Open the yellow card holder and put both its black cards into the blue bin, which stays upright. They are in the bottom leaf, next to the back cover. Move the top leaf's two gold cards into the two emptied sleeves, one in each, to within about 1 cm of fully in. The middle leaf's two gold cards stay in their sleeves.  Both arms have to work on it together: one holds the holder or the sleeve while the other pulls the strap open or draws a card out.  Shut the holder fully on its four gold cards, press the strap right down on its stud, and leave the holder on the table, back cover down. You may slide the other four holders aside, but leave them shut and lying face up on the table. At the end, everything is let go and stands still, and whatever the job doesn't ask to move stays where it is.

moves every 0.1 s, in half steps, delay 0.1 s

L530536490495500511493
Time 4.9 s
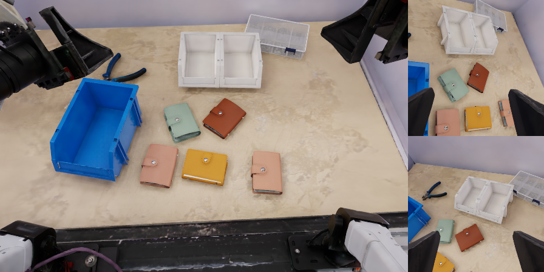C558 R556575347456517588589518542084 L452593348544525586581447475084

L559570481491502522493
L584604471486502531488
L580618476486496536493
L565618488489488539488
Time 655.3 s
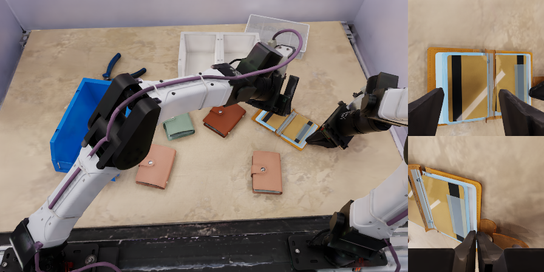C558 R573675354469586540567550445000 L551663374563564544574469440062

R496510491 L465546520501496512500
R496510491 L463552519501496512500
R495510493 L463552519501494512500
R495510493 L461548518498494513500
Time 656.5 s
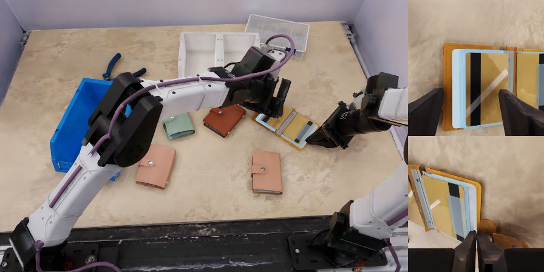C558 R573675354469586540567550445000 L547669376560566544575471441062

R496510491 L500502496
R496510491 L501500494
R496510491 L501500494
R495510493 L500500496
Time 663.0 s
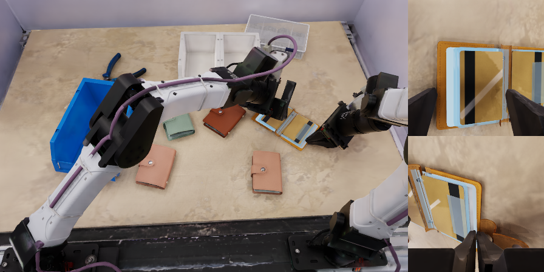C558 R573675354469586540567550445000 L548669375561567543575470441078

R496510491
R496510491
R496510491
R496510491
R496510491 L501498498
R496510491 L501496498
R496510491 L501496498
R496510491
R495510493 L501496498
R496510491
R496510491
R496510491
R496510491
R495510493
R496510491
R496510491
R496510491 L501500498
R496510491 L501502498
R495510493 L501504498
R496510491 L500504500
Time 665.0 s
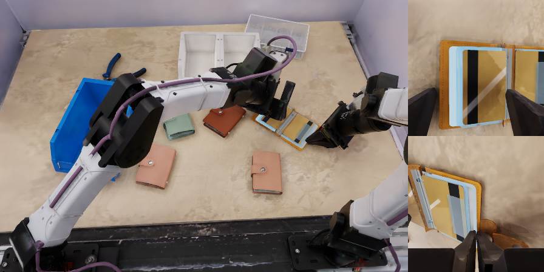C558 R573675354469586540567550445000 L548669375560567544576471441078

R496510491 L500500500
R495508493
R496510491
R496508491
R496510491 L501502498
R495510493 L502502496
R496510491 L505502496
R496510491 L505502496
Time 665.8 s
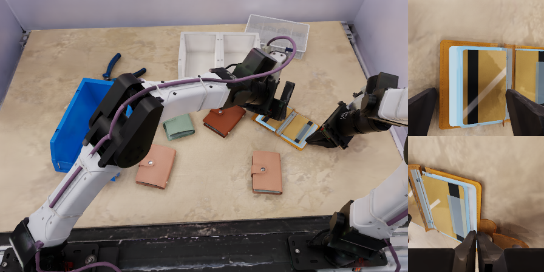C558 R573675354469586540567550445000 L548669375560567544575471441078

R496510491 L505502496
R495510493 L507502495
R496510491 L508502493
R496510491 L511502492
R496510491 L511502492
R496510491 L510502494
R496510491 L507502495
R496510491 L506502496
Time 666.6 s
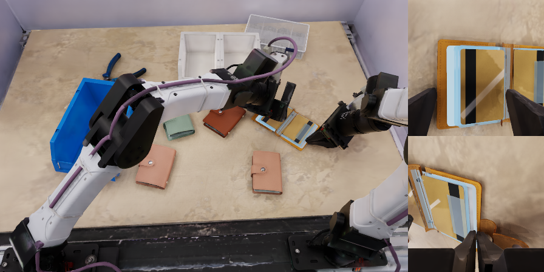C558 R573675354469586540567550445000 L548669375560567544575471441078

R496510491 L506502496
R496510491 L505502498
R495510493 L504502500
R496510491
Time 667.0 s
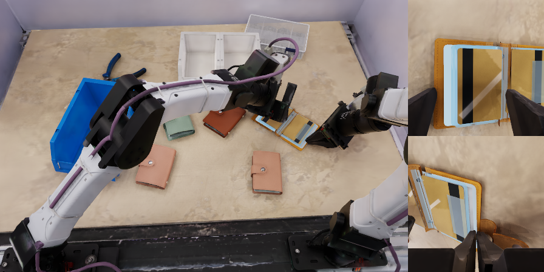C558 R573675354469586540567550445000 L549669374560567544575471441078

R496508491 L501502503
R496510491 L501502503
R496510491 L501506503
R495510493 L499506502
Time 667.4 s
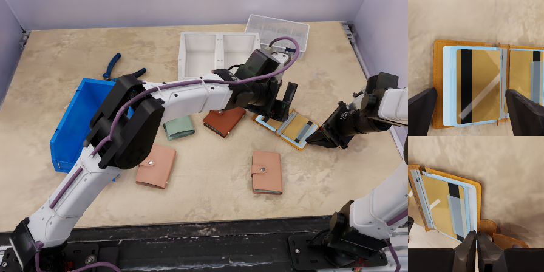C558 R573675354469586540567550445000 L549669374560567544576471441078

R496510491 L499506502
R496510491 L497510501
R496510491 L498512499
R495510493 L498512499
R496510491 L498510499
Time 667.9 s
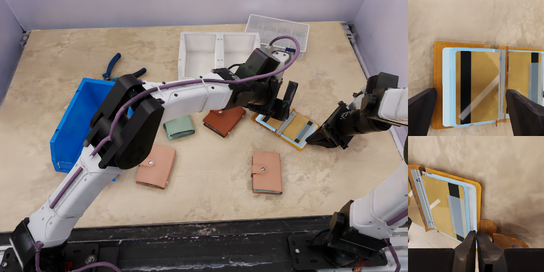C558 R573675354469586540567550445000 L549668374560566544575471441078

R496510491 L498508499
R496510491
R496510491
R495508493
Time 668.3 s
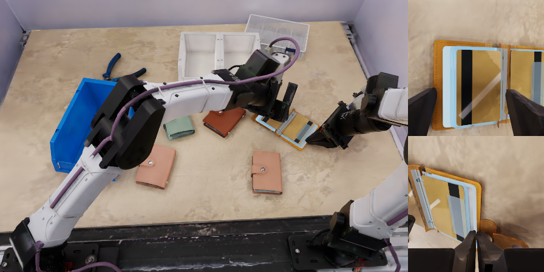C558 R573675354469586540567550445000 L549669374560567544576471441078

R496510491 L502494510504500505500
R496510491 L504488518509500509500
R496510491 L505488525509500509500
R496510491 L504492522505502507500
R496510491 L501502516504502506500
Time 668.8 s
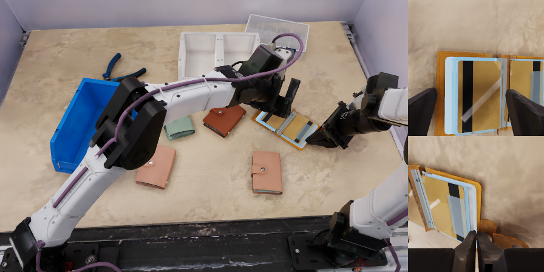C558 R573675354469586540567550445000 L551667377559566547576473441078

R496510491 L499508515501502507500
R496510491 L495510513501502507500
R496510491 L497510514
R496510491 L495512511
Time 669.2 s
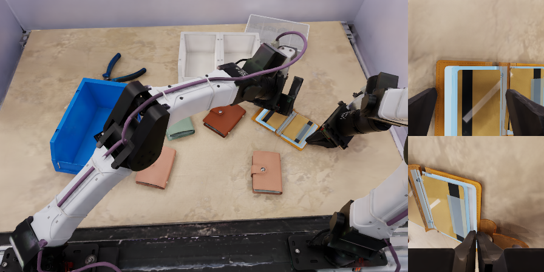C558 R573675354469586540567550445000 L552668379559566547576474441078

R496510491 L495508511
R496510491 L494504508
R495510493 L494500508
R495508493 L494496508
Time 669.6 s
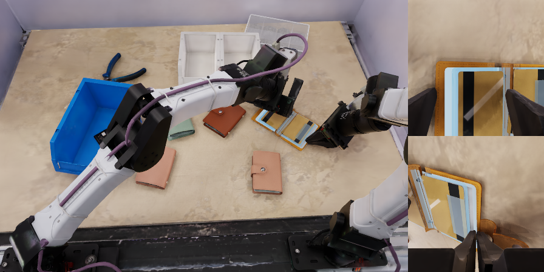C558 R573675354469586540567550445000 L553670379558567546577475441078

R496510491 L494496508
R496510491 L494496508
R496508491 L494496508
R496510491 L494498508
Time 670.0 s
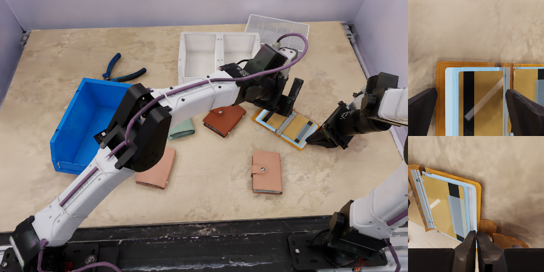C558 R573675354469586540567550445000 L552669379558567546576475440078

R495510493 L495500506
R496510491 L498500504
R496510491
R496510491
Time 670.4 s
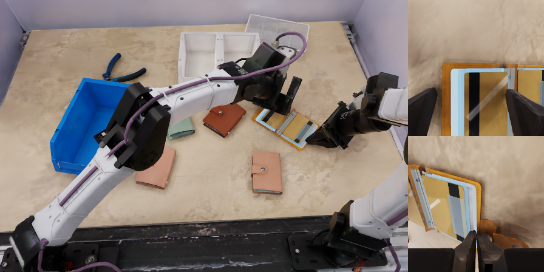C558 R573675354469586540567550445000 L552669380557567547576476440078

R496510491
R496510491 L502502496
R496510491
R496510491
R496510491
R496510491
R496510491 L501504498
R495510493 L500506500
R496510491 L500508500
R496510491 L500510500
R496510491 L501510498
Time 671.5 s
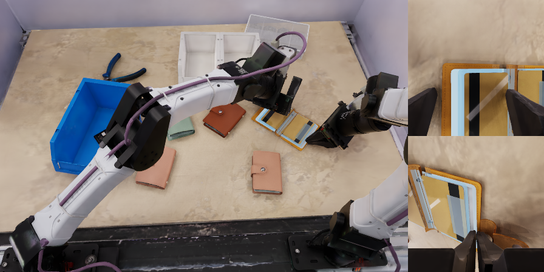C558 R573675354469586540567550445000 L552669380557567547577476440078

R496510491 L501510498
R496510491 L500510500
R496510491 L500512500
R496510491 L500514500
R496510491 L501516498
R496508491 L500518500
R495510493 L500520500
R495508493 L500518500
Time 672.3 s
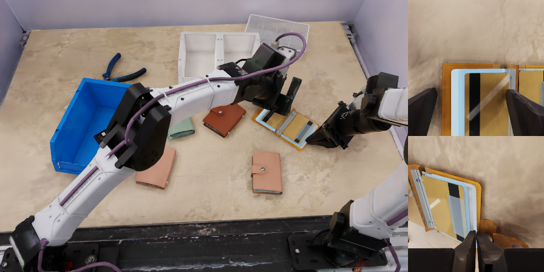C558 R573675354469586540567550445000 L552670380557567547577476440078

R496510491 L499520497
R496510491 L499518497
R496508491 L499518497
R496510491 L497520496
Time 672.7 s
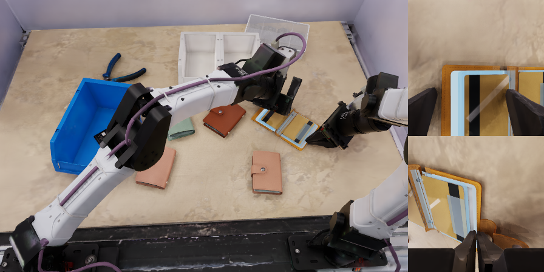C558 R573675354469586540567550445000 L552670381558567547576476440078

R496510491 L497520496
R496510491 L496520495
R496510491 L500500500500500500500
R496510491 L500500500500500500500
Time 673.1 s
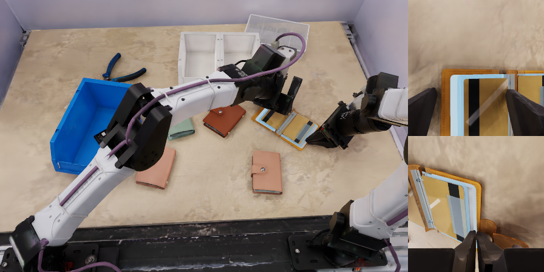C558 R573675354469586540567550445000 L553670382559565548576476440078

R496510491
R496510491
R496510491 L502502496
R496510491 L503502495
R495508493 L505502494
R496510491 L505502496
R496510491 L505502494
R496510491 L508502493
R496510491 L512502490
R496510491 L513502488
R496510491 L513502488
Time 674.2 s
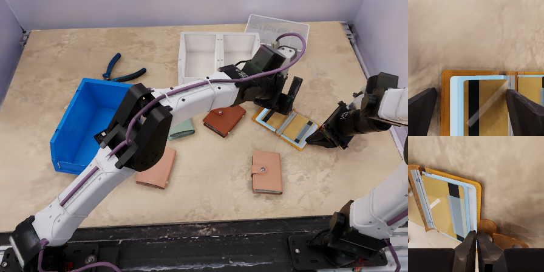C558 R573675354469586540567550445000 L553670382559564549576476440078

R495508493 L510502489
R496510491 L508502488
R496510491 L508502488
R496510491 L508502488
